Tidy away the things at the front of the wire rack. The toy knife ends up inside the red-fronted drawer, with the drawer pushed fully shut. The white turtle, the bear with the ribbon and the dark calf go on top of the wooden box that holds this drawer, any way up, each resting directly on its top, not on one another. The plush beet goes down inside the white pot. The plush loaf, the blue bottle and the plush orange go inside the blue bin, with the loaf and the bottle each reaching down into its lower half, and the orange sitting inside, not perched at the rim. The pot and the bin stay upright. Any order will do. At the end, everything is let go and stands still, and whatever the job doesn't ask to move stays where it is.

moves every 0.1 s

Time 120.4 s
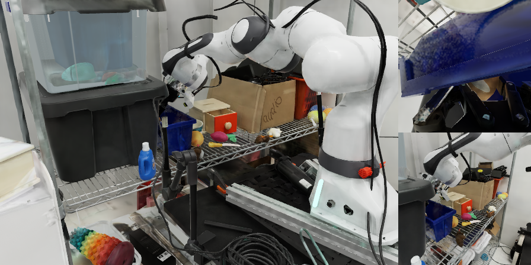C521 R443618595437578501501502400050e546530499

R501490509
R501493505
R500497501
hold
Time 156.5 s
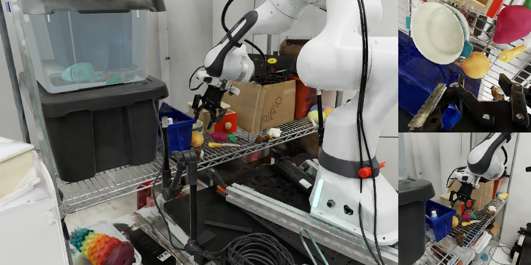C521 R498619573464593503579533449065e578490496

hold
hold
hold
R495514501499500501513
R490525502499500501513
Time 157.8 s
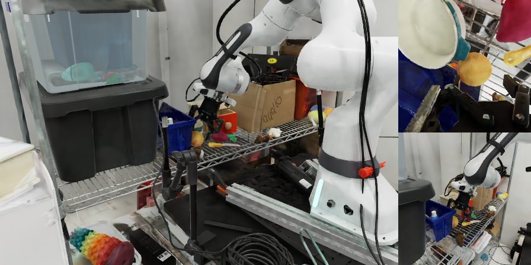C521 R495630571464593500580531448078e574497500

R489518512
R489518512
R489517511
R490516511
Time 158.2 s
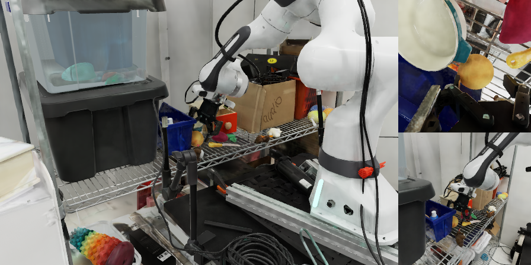C521 R494632571464593500580531448078e574499501

R490515511
R491515511
R492514511
R492513510
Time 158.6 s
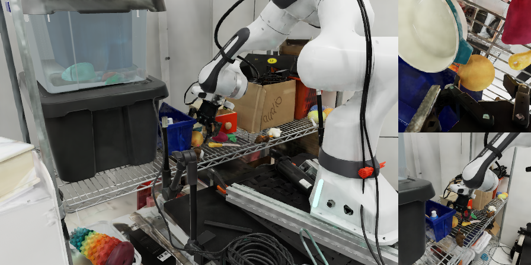C521 R493633572464593500580531448078e573500501

R493512510
R493511510
R493510510
R493510510
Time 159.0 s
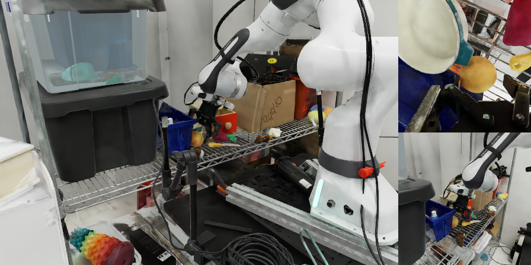C521 R493634572464593501580532448078e573501501

R494510508
R495508506
R497504504
R499500502
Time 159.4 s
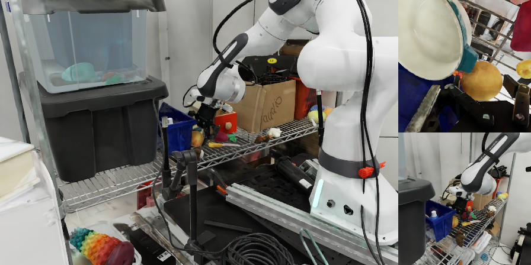C521 R491637574463593502579533448078e572505503

R500497501
R501497499
R501497498
R501498497
R501498497
R501498497
R501498497
R501498497
R501498497
R502498497
R502498497
R502498497
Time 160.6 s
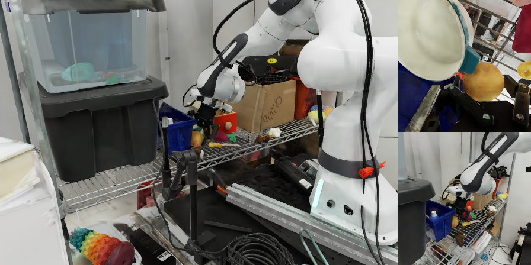C521 R491637575463593502579533448078e572505503

R502498498
R502498498
R501499499
hold
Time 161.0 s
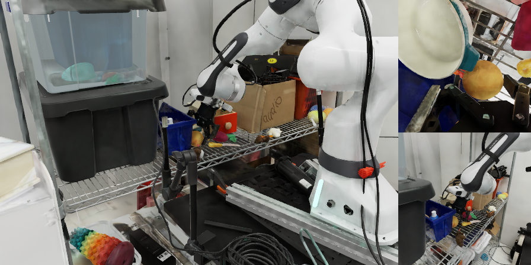C521 R491636574463593502579533448078e572504502

hold
hold
R501500501500500501460
R501500501500500501460
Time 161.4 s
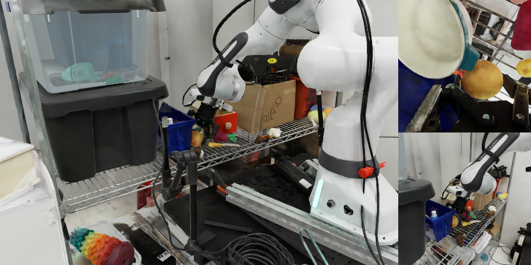C521 R491636574463593502579533448070e572504502

R501500501500500501460
R500500500500499501460
R499500499500499501460
R498500499500499501460
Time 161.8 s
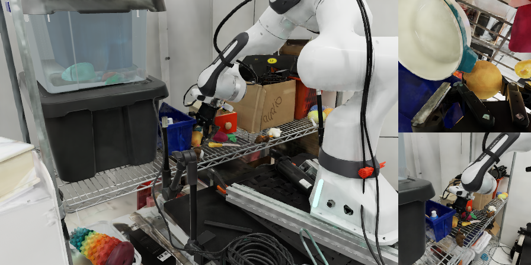C521 R492636574463593502579533448055e572504502

R498500499500499501460
R498500499
hold
hold
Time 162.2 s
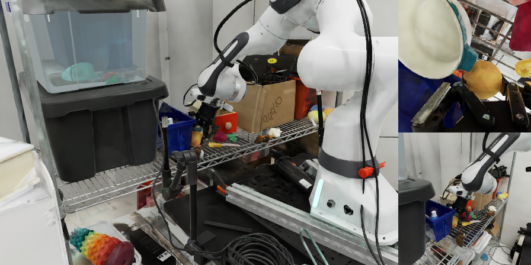C521 R492636574463593502579533449055e573504502

hold
hold
R506488498499500500490
R513476494498501501490
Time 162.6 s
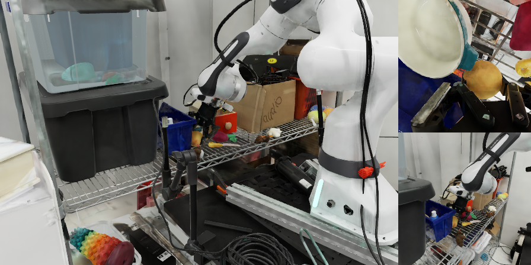C521 R491635574462592502579534449055e574503502

R522457490494504502490
R530442485491507502490
R533431482489509501490
R534425479489510500490
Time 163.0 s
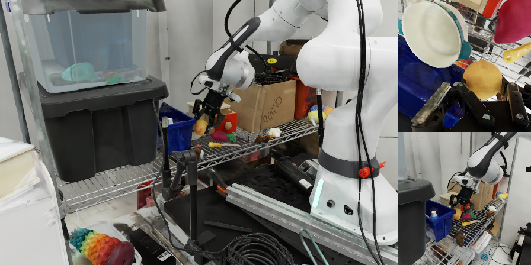C521 R498620573458591499574534442055e582494498

R529424478489511499490
R525424478489512499490
R517424481489513498490
R511423485489513498490
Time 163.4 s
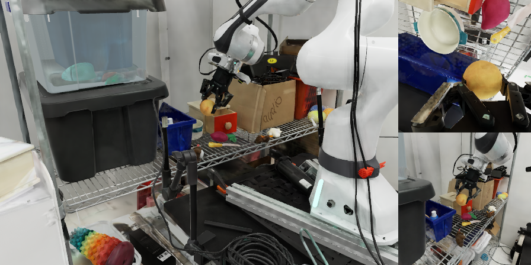C521 R504599570456590495567529432055e587479489

R497429494490513498490
R486434501490513498490
R473451510491512499490
R463465517492511500490
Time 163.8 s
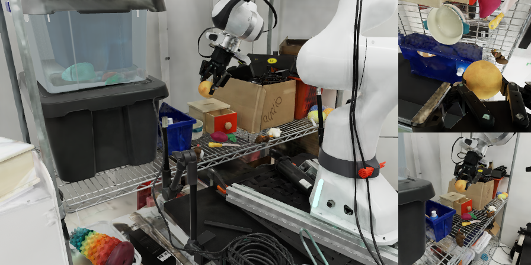C521 R501581570457590494560523423055e585472482

R459478521492510501490
R457492524492510501490
R455503529492510501490
R455511532492510500490
